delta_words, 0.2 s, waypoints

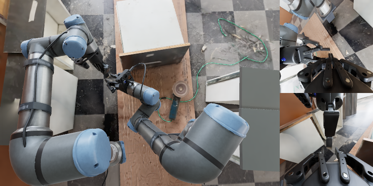R -158 794 173, -76 50 40, 59 30 75, 43. L -174 778 189, 26 81 -52, -77 50 40, 3. Camera 1095, 2 99 11, 100 -2 0

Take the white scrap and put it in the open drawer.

R right 26 up 10 near 13 tipnear 1 cw 1 open 41 L left 14 up 12 away 18 tipaway 1 cw 2 tipleft 2 close 3
